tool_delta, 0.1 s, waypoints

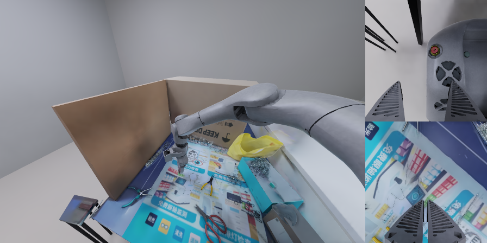R -11 615 424, 0 100 1, -33 -1 94, 8. L -255 957 -15, 0 97 26, 100 -1 1, 119. Base. Camera 667, 0 49 87, 100 -1 0

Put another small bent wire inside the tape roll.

R501497502500500500502 L499501501500500500500 B500500500
